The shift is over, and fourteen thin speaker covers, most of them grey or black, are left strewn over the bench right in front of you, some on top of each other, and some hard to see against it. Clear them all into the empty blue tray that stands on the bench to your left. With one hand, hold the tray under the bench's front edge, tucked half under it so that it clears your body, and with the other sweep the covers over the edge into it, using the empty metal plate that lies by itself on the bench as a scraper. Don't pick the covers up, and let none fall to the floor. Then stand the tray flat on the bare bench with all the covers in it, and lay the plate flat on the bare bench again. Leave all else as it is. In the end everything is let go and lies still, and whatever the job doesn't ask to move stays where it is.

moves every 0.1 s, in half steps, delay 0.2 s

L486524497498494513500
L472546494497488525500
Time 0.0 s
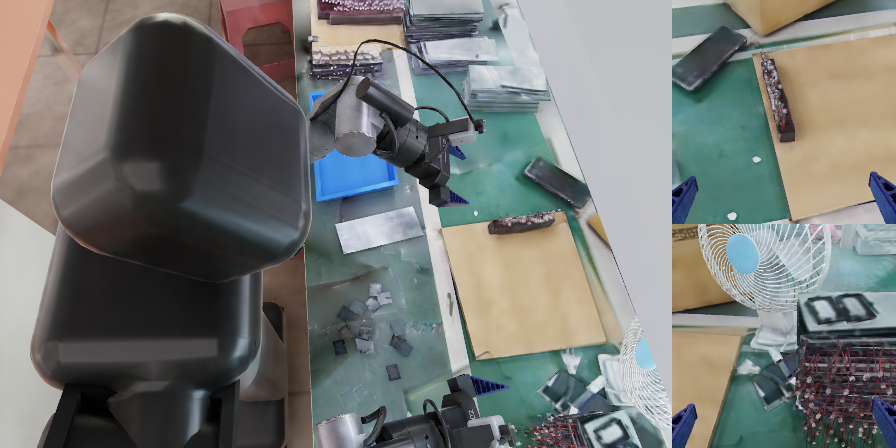C564 R572680253594528521522500402104e444671221 L566682362581558494492500400103e458677366

L468552487498488530500e519494517
L469552488498486530500e521492530
L469554491498488530500
L468554489498488530500
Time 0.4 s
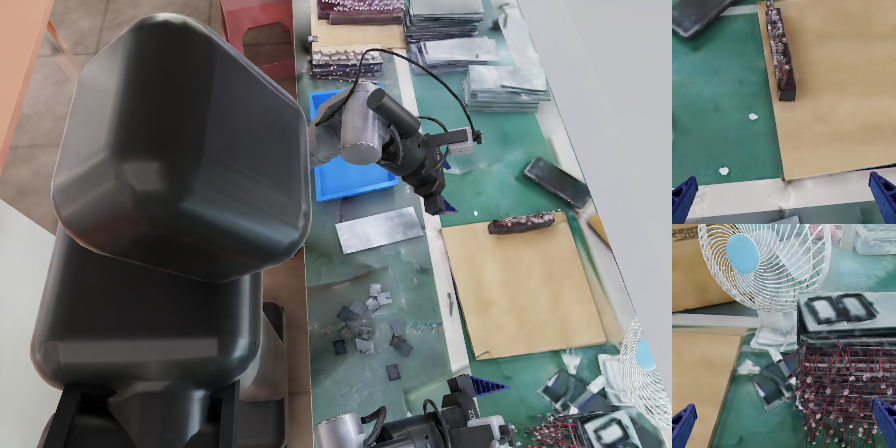C564 R572680253594528521522500402104e444671221 L560691361570572499502497400103e461676367

L468554489498486530500e525492515
L469554488497488528500e526490525
L472550494499490528500
L475542494498490524500
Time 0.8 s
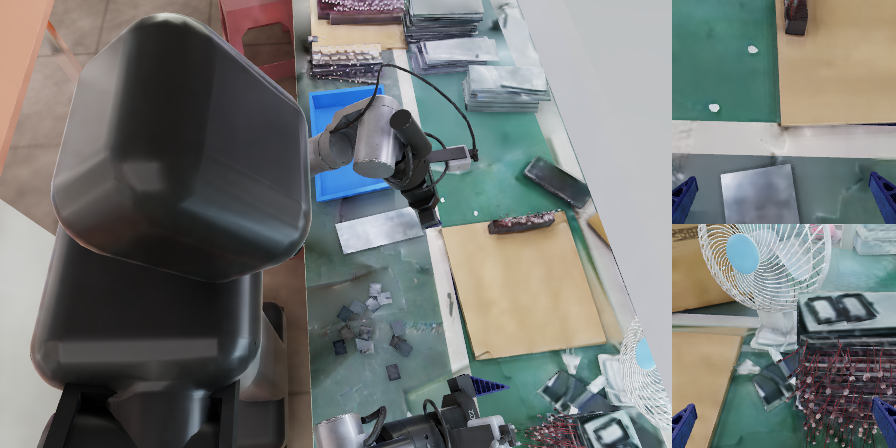C564 R572680253594528521522500402104e444671221 L553702359552585504513497401103e466675369

L482532493498492518500e518492519
L489518497500496508500e512488536
L492514500501498507500
L489518497500496511500
